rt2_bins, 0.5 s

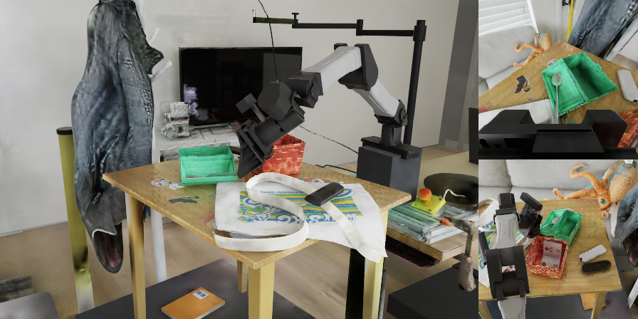R 603 65 37, 58 -53 -62, -67 -74 0, 33. Camera 1140 924 367, -50 -82 -28, -85 52 0

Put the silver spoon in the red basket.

0 128 128 128 128 128 128 255
